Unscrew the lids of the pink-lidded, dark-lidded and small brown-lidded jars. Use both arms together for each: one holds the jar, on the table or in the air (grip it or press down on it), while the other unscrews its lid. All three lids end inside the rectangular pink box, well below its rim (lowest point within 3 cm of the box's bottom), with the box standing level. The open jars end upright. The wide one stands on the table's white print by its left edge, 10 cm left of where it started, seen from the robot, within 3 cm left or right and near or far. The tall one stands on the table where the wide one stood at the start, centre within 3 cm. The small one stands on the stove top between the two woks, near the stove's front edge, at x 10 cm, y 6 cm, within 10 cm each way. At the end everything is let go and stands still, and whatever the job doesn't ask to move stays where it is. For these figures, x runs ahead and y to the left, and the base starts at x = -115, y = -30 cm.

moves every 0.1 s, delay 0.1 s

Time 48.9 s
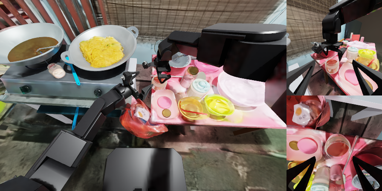C558 R525621360501600498490503599096e569535315 L502602338576500565565499424100e422601244

R542462506502524501495e558492485
R545475506502538503500
R553487502501542501500
R553493500500545502500
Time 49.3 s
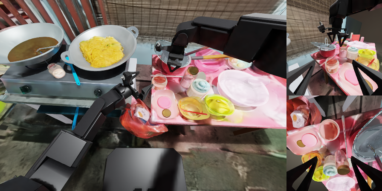C558 R541606365501600501533499594088e588530311 L502602338576500565565499424100e422601244

R551493499500545502500
R551491501501545501500
R545495502500540501500
R540501501500535501500e517498489
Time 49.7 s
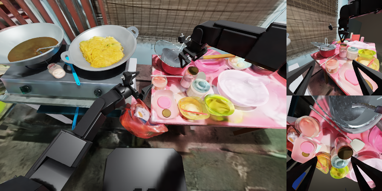C558 R562605367501600501585499552088e602532303 L502602338576500565565499424100e422601244

R526510500500521501500e508499495
R520514499500509499500
R512510499500505499500
R509507498
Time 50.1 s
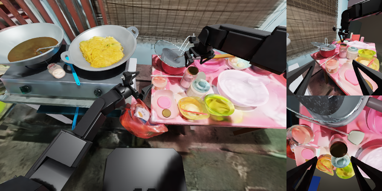C558 R569608367500600501596500529088e604532302 L502602338576500565565499424100e422601244

R506501499
R506499500e501494500
R506499500e501494500
R507496502
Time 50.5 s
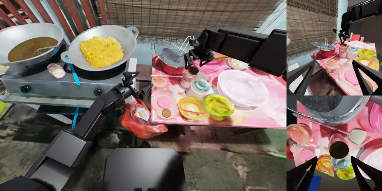C558 R569611365500600500596500528088e604533302 L502602338576500565565499424100e422601244

R505492505
R504492505
R504493504
R504496502
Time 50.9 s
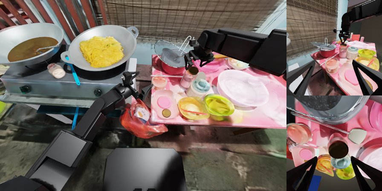C558 R569611366500600500596500528088e604533302 L502602338576500565565499424100e422601244

R504498500
R503499500
hold
hold
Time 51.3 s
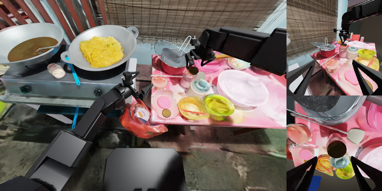C558 R571610366501600500596499528088e605532302 L502602338576500565565499424100e422601244

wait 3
R501503502
R503505504
R503515504
R501524503
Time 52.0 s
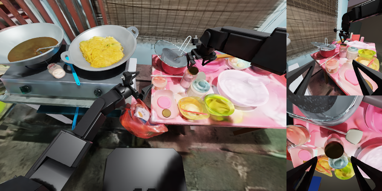C558 R573610368501600502596499527088e604532302 L502602338576500565565499424100e422601244

R495526499
R492528493497499500500
R492521492497498500500
R494513493497498500500
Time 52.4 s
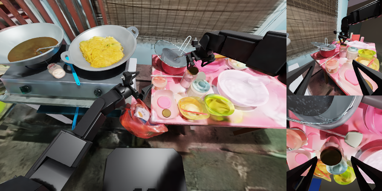C558 R574615370500600503597499526088e602535303 L502602338576500565565499424100e422601244

R493510494
R492510495
R491510495
R491509494
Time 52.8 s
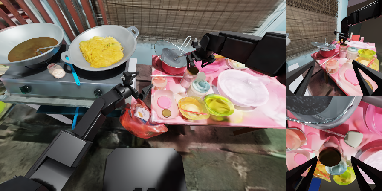C558 R575616370500600502597499526088e602535303 L502602338576500565565499424100e422601244

R493508494
R497505496
R498502499
R498500500
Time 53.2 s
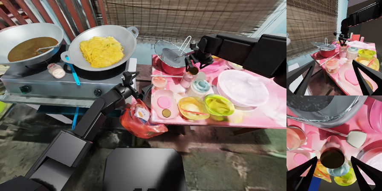C558 R573618369500600501596500527088e601536303 L502602338576500565565499424100e422601244

R498500499
hold
hold
R500501499500501500486
R500501499500500500486
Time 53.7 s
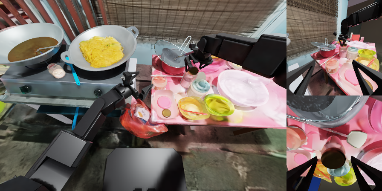C558 R573618369500600501596500527085e601536303 L502602338576500565565499424100e422601244

R499501498500500500493
R499501499
R499501499500500500467
R500500500500500500467
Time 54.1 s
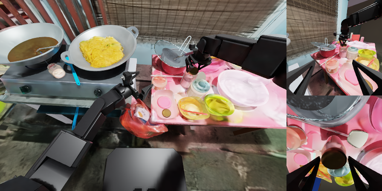C558 R572619368500600500596500527068e601537303 L502602338576500565565499424100e422601244

R500499500500500500480
R501499500500500500480
R500499501501500500480
R500494502
R500490503
R494474503
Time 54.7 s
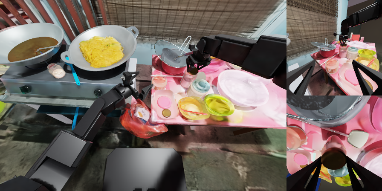C558 R572619368500600500596500527062e601536303 L502602338576500565565499424100e422601244

R489460504
R474444504503499501490
R469437503504500501490
R458442498503499502490e498466506 L502499502
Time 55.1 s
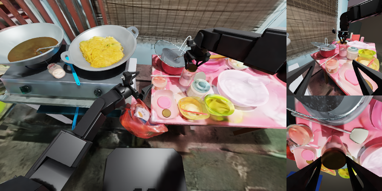C558 R565609366502600498597498526062e601532304 L502602338576500565565499424100e422601244

R451449495503499502490e490468510 L505499504
R445463495503500500490 L518499516
R432476492503500502490 L531500526
R430485491502500502490 L541498533
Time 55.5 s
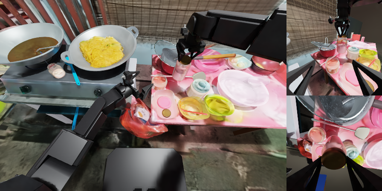C558 R548595363502600500598498521062e596524307 L503603341575500566566499425100e424601246

R435486491501501502490e460488518 L543498531
R456487496e470484513 L529503521
R476484503503499499490 L519504512
R493485507503501500490 L510504504
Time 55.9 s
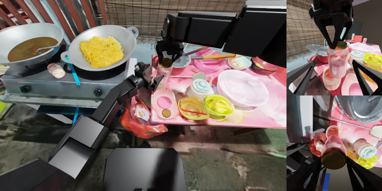C558 R526594357500600498598500520062e583523313 L515602351576499565565499424100e434601257

R499488506 L506502503
R500488506 L507498502
R500488506 L507497501
R500488506 L507498501
R500488506 L507498501
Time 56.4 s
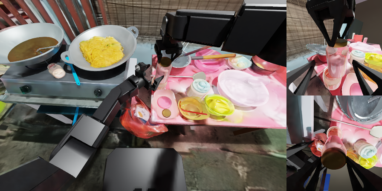C558 R525593357500600499598500519062e582523314 L516603352576500566566499424100e434601258

R500491505 L505498501
R500495503 L502499501
R500498501
R500498501
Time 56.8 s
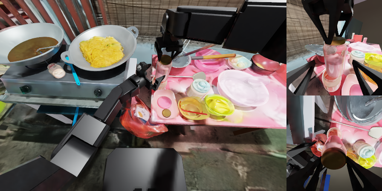C558 R525591359500600500598500519062e582521314 L517603352576500565565499424100e435600259

R500498501
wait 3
L505500502
L509500504
L516500508
Re497488501 L519500511
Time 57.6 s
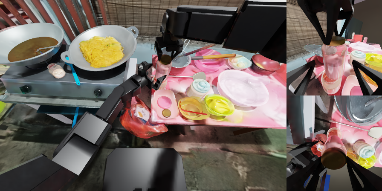C558 R525591359500600500598500519062e582521314 L520603354576500565565499424100e437600261

Re496486502 L516501511
R504498502502499497490 L511501509
R499502499 L504503505500500501460
R498503498 L500503502500500500460
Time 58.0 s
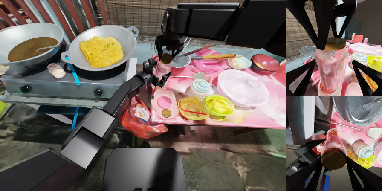C558 R526590359501600501598499519062e581518314 L525602358576500565565500424093e442599265

R498503498 L499502500499500500470
R498502498 L500501498499500500480
R498501498 L500499498500500500480
R498500498 L500499498500500499480
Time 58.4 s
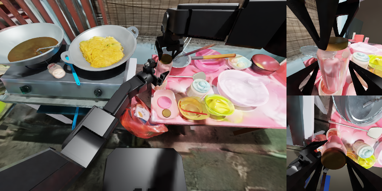C558 R526591359501600501598499518062e581518314 L525603358576500565565500424076e442599266

R498499499499493500490
R498499499499487500490
R500499499500474500490 L500498499
R501499499500463500490 L501498499
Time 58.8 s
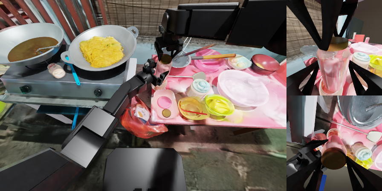C558 R525591360500600501594499533062e581516314 L525604359575501566566500425076e442599265

R503498498500460500490e504485498 L503497498
R503498499500459500490e500486499 L503498498
R503498500500459499490 L503498498
R503499501500460500490 L502498499
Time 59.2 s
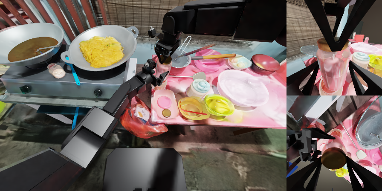C558 R525591359500600500557500582062e582512314 L525604358576500565565500424076e442599265

R502499502500461500490 L501498500
R501499503501461499490
R500496504501471499490
R501493504500482500490 L500497500
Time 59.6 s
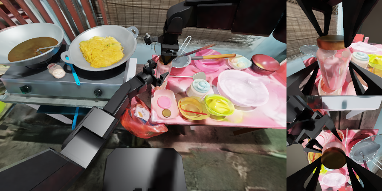C558 R525591358500600500500500600062e579510314 L525604358576501565565499424076e442599265

R502485504500492500490 L501497500
R502479503 L501497500e497498503
R503482504 L500498500e496497503
R504488503 L500498499
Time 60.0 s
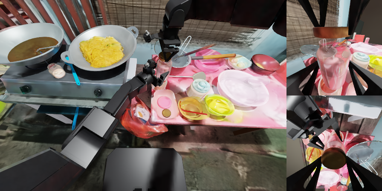C558 R524585359500600499488501599062e576507315 L526604358575501566566498425076e442599265

R505497500 L498496502
R505499500 L498496503
R505499500 L498496502
R505499500 L498497501
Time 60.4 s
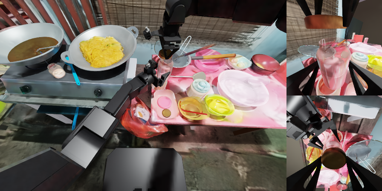C558 R524584359500600500488500599062e576506315 L526604357576500565565499424076e442599266

R505499501
R504499501
R504500501e505503499
R504500501e505503499
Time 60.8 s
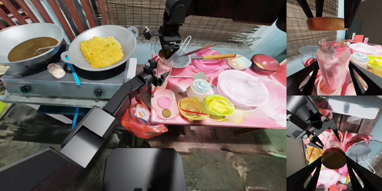C558 R524583359500600500488500599062e576506315 L526603358576500565565499424076e441599266

hold
R503502500
R502502500
R501502500
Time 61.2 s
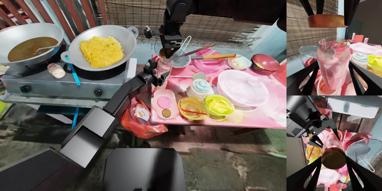C558 R524582359500600500488500599062e577506314 L526603358576500565565499424076e441599266

R501502499
R501503499
R501502499
hold
hold
